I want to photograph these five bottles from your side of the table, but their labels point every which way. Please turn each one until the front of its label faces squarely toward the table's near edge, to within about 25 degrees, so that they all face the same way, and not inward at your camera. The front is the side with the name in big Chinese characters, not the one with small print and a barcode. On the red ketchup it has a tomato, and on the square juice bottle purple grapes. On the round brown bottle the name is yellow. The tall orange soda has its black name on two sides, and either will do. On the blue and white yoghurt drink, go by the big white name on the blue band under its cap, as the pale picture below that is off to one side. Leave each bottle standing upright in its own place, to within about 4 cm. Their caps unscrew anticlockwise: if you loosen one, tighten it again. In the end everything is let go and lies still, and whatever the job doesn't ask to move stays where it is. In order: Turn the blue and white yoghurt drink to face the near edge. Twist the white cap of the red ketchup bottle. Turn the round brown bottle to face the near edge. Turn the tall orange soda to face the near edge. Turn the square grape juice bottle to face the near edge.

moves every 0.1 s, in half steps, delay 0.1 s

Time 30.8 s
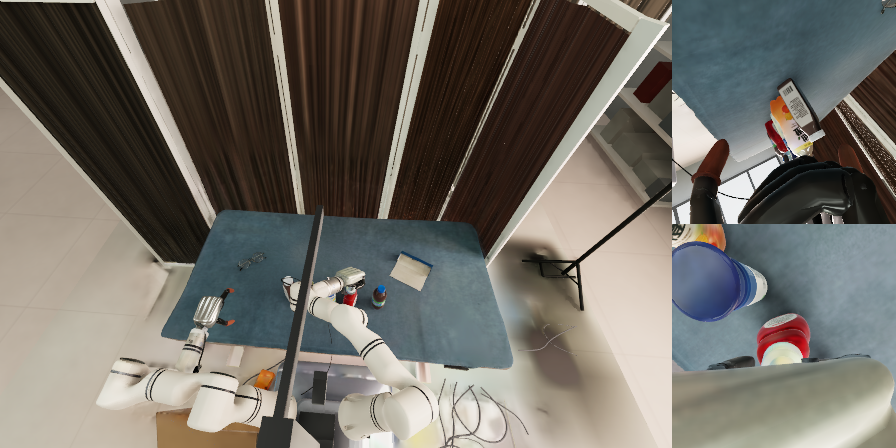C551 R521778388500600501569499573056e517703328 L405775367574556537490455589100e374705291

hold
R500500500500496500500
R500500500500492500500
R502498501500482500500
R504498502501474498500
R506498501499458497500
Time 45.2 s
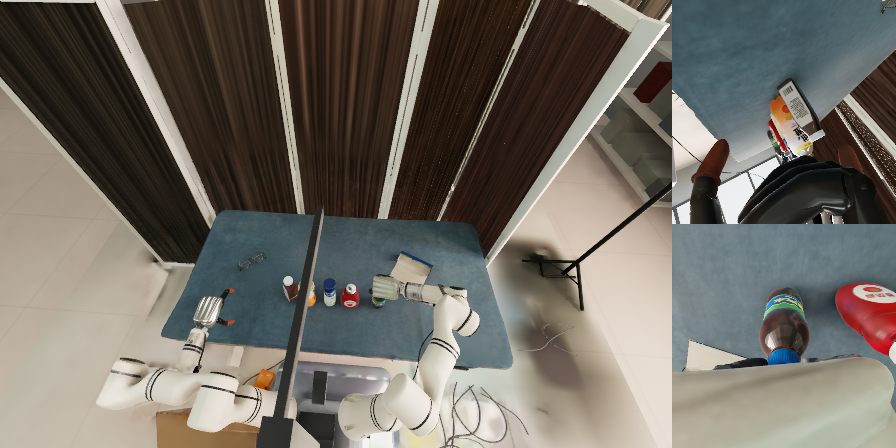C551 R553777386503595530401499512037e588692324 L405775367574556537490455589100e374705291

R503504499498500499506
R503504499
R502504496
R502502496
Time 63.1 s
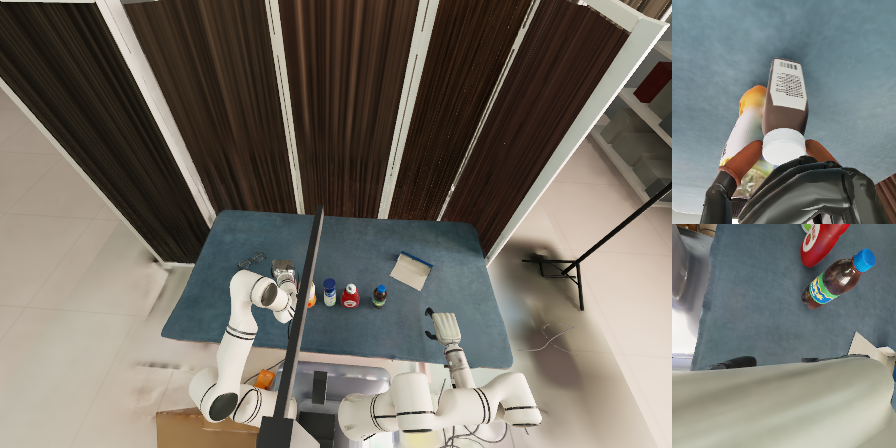C551 R591775350452579538504459591053e613700276 L458774395535593509475500597037e456668333

L492496499499558502490
L490498502502558501490
L488498503502556501490
L487498501500552500490
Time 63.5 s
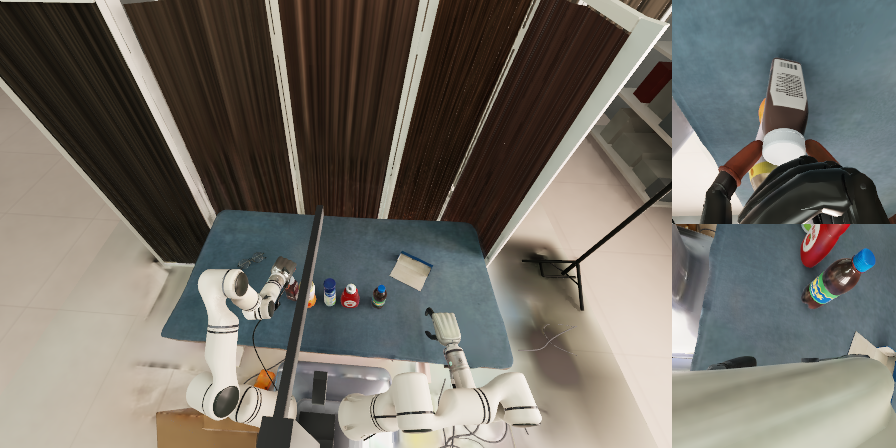C551 R591775350452579538504459591053e613700276 L458774395534594493519500598037e437667336

L487496505500550500490
L488494508502548501490
L486496507503544503490
L484498506503540503490
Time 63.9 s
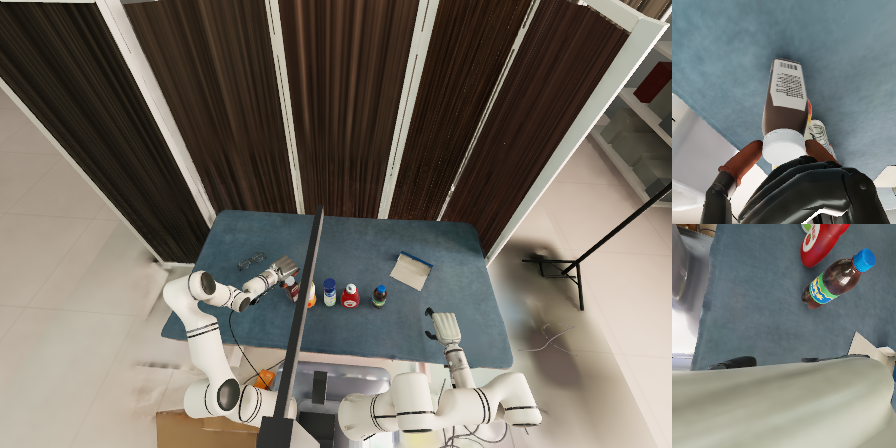C551 R591775350452579538504459591053e613700276 L458774394531593481553500585037e418669334

L487500505503538503490
L488500508505544504490
L493500506505552504490
L498500504506562502490
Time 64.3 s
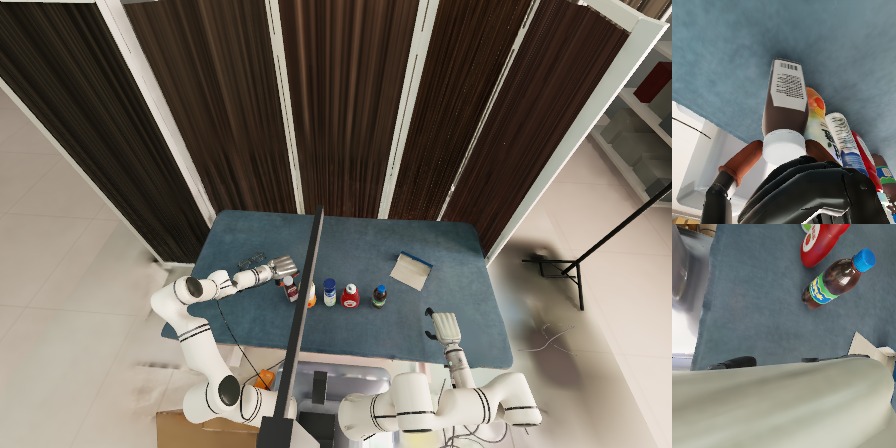C551 R591775350452579538504459591053e613700276 L457774395524593472576500565037e410674333

L502500501504568502490
L504500500502556501490
L506504496502540501490
L506504496500524500490
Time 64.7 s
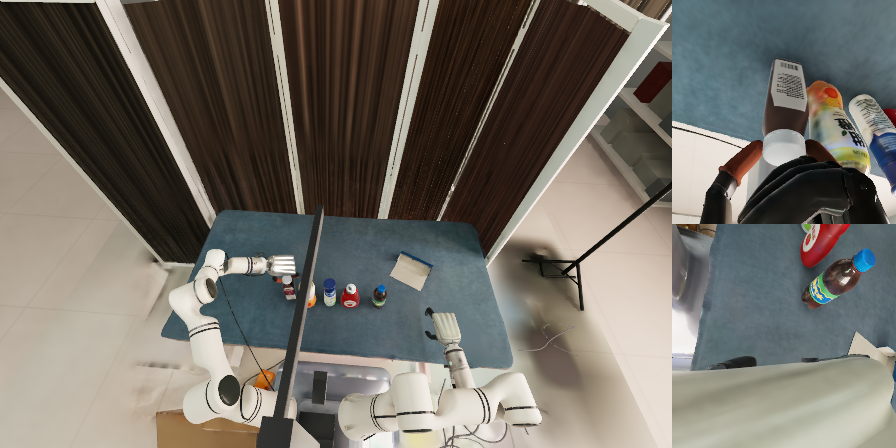C551 R591775350452579538504459591053e613700276 L456773396510594467595500531037e414686338

L505502498501514498490
L502508501501506498490
L503516499
L503516499
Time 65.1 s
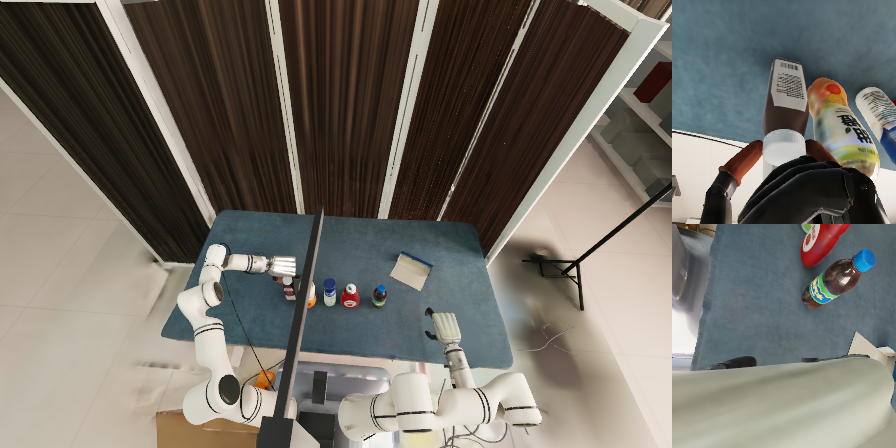C551 R591775350452579538504459591053e613700276 L456775396508594467597500522037e415694340

L502510501
L503502503
L504498502
L504498502
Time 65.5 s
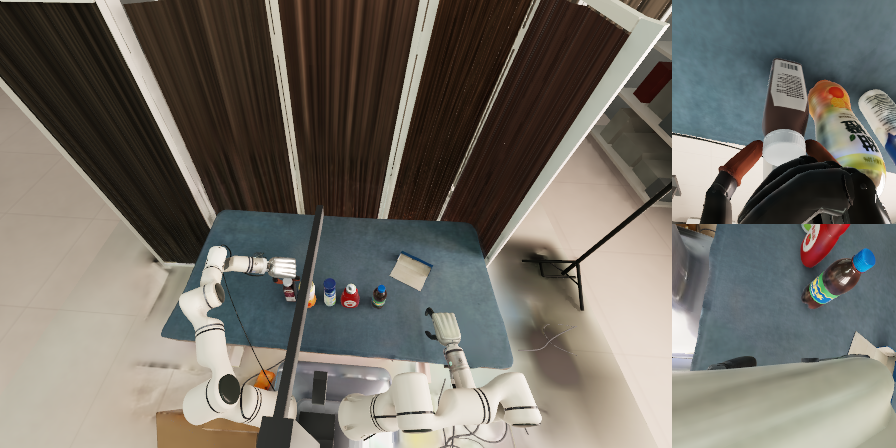C551 R591775350452579538504459591053e613700276 L456777396507594466598500522037e415696340

L504498502
L504496502
L502496501
hold
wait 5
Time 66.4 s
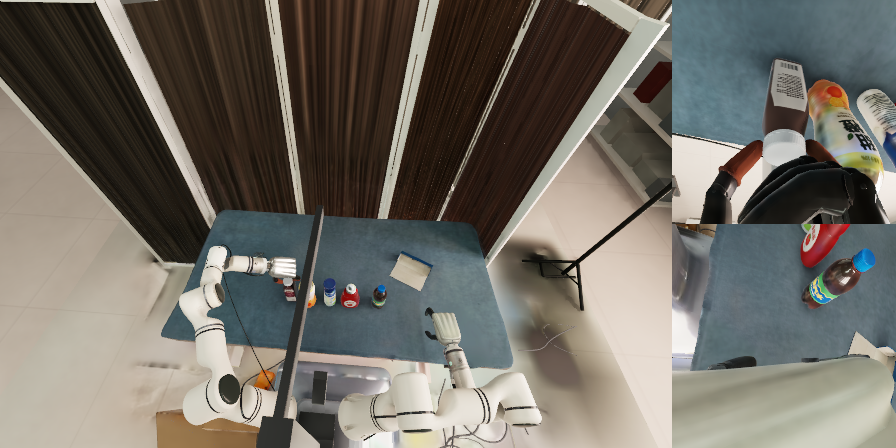C551 R591775350452579538504459591053e613700276 L457777396508594466597500522037e415696340

L500500500500500500527
L500500500500500500527
L500500500500500500523
L498504499499500502507
L499506497
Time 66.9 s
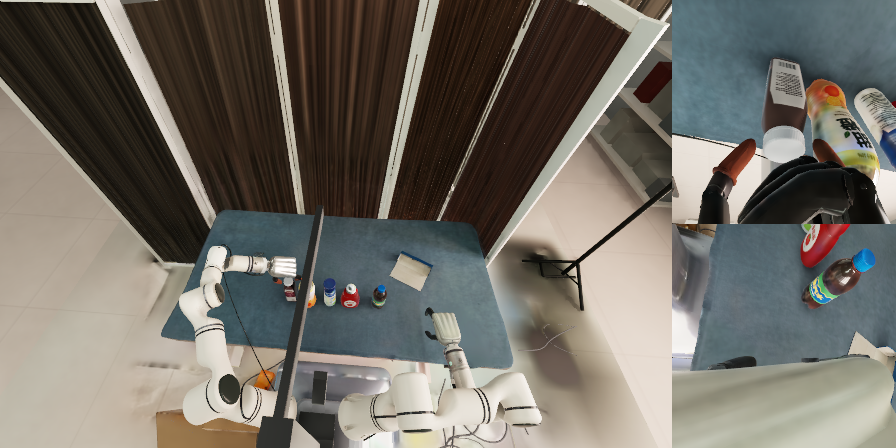C551 R591775350452579538504459591053e613700276 L457776396509594467597499522052e415696340

L498504499
hold
L498494499501496498500
L499488497500494496500
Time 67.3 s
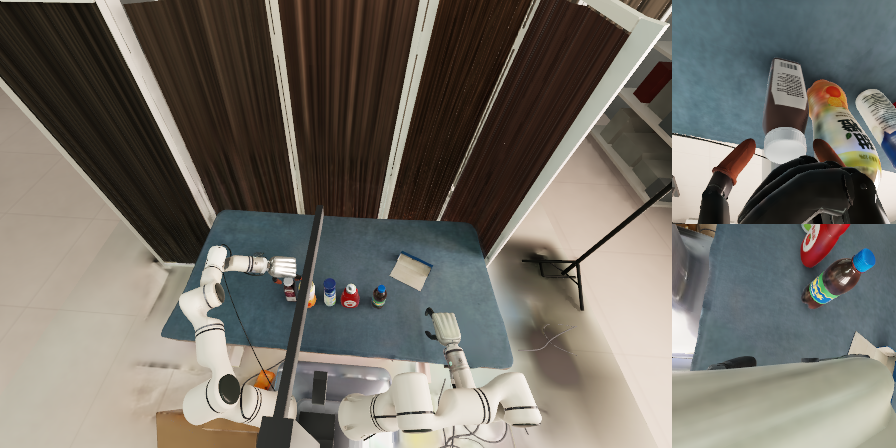C551 R591775350452579538504459591053e613700276 L457776396508594467597499523053e415695340

L489470506502484490500
L480460511502474486500
L438468517501458477500
L406480527504446471500
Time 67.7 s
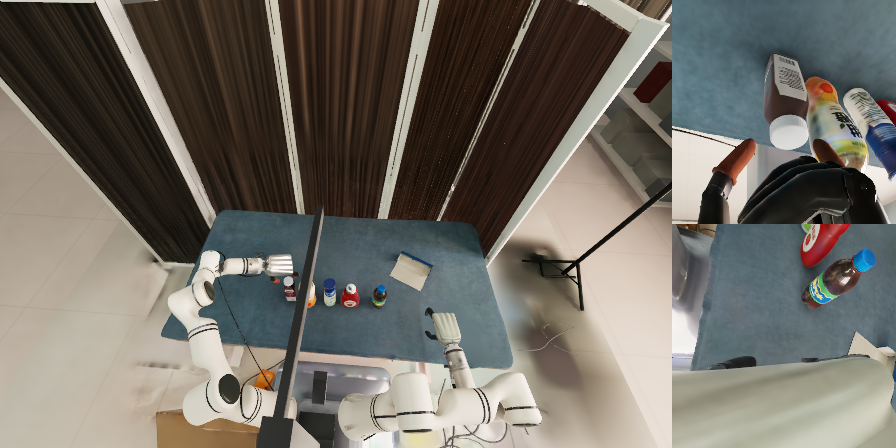C551 R591775350452579538504459591053e613700276 L454771397521593470593490535053e409689337

L381500514501438468500
L384504500500438465500
L388512471501438463500
L395512450501438463500
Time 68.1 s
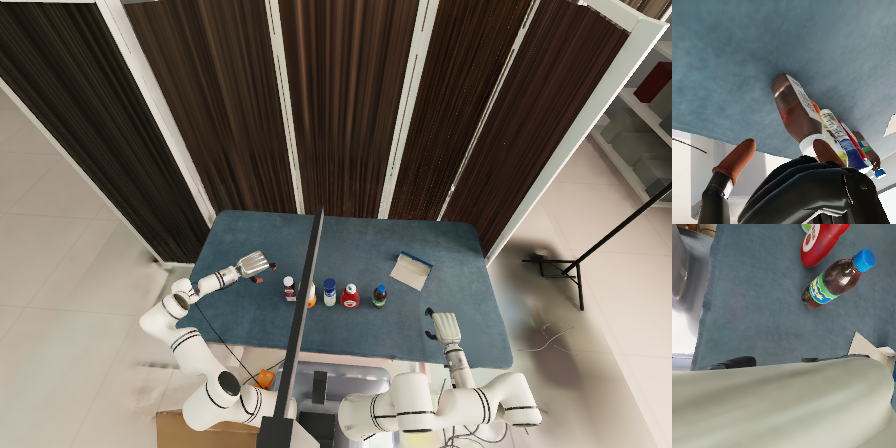C551 R591775350452579538504459591053e613700276 L433770399551585488567470568053e393692326

L405518422500434461500
L411516409502432460500
L422518408499438458500
L431516418501442463500
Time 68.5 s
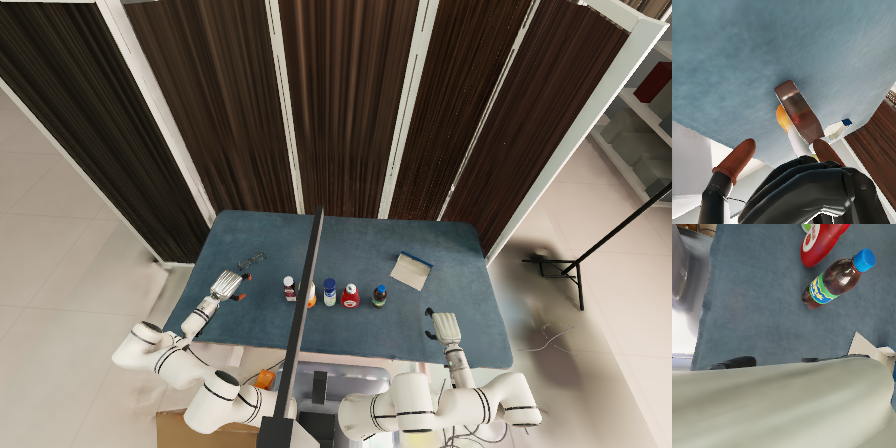C551 R591775350452579538504459591053e613700276 L414773384571568518520456588053e380698309

L455510443502460475500
L473508462501476483500
L488500486501488492500
L495500496
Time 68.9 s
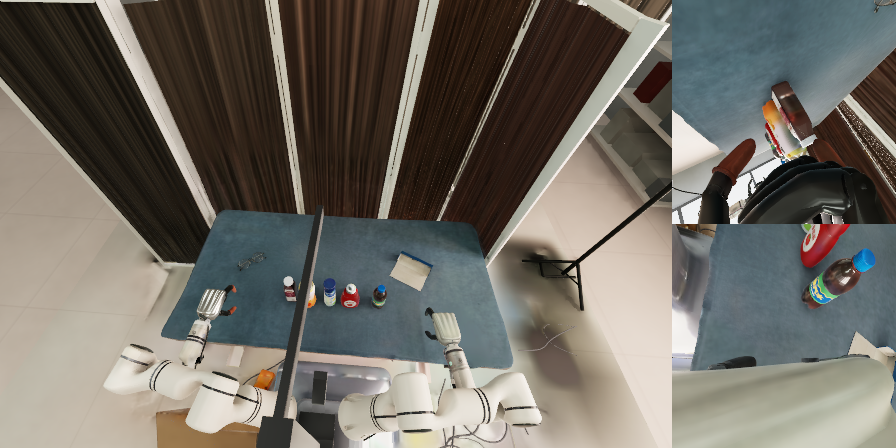C551 R591775350452579538504459591053e613700276 L406775373574557536491455589053e376705299

hold
hold
hold
hold
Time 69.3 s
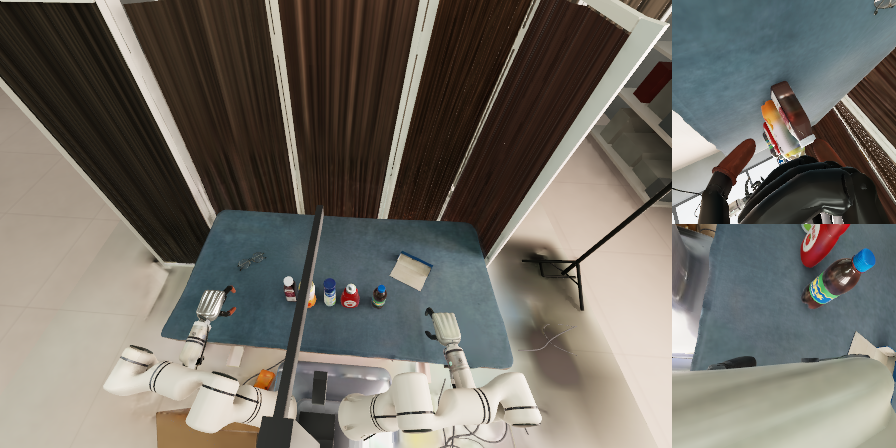C551 R591775350452579538504459591053e613700276 L405775373574556537490455589053e376705298

hold
hold
hold
hold
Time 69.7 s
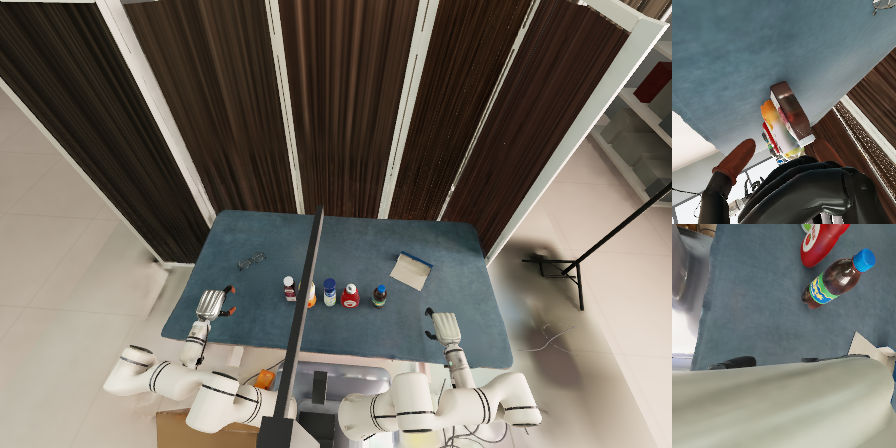C551 R591775350452579538504459591053e613700276 L405775373574556537490455589053e376705298

hold
hold
hold
hold
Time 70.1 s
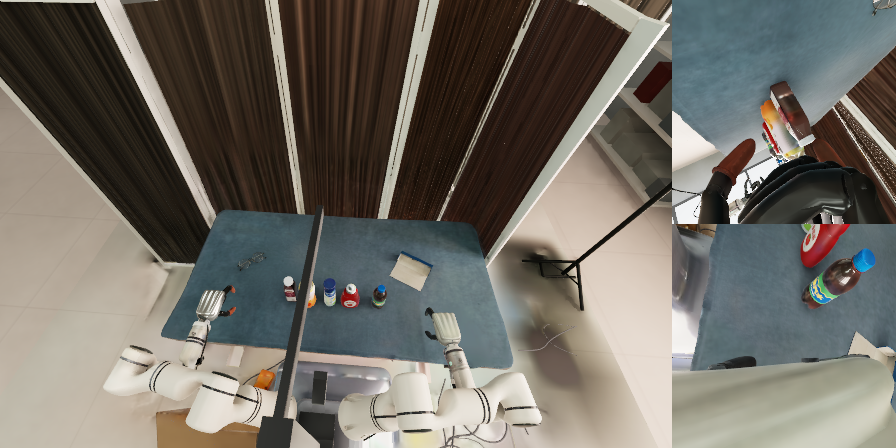C551 R591775350452579538504459591053e613700276 L405775373574556537490455589053e376705298

done
